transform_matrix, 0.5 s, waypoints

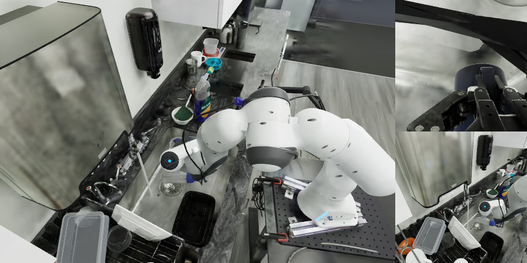R 615 -200 -78, 8 -60 -80, 99 14 -1, 15. Camera 422 471 867, 9 -68 -73, -99 -14 0
matrix: -0.119 0.990 0.076 0.615 0.786 0.141 -0.602 -0.200 -0.606 -0.012 -0.795 -0.078; gripper: 0.015

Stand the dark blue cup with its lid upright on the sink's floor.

matrix: -0.103 0.992 0.076 0.616 0.802 0.128 -0.583 -0.199 -0.588 0.001 -0.809 -0.102; gripper: 0.004
